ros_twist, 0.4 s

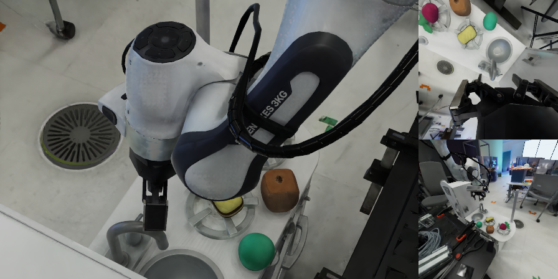R 633 141 228, 6 10 -99, -56 83 5, 87. Camera 305 516 1120, 29 -48 -83, -86 -52 0

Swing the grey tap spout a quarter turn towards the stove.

twist: {linear: {x: -0.001, y: -0.010, z: -0.133}, angular: {x: 0.00, y: 0.01, z: 0.02}}
gripper: {position: 0.087}
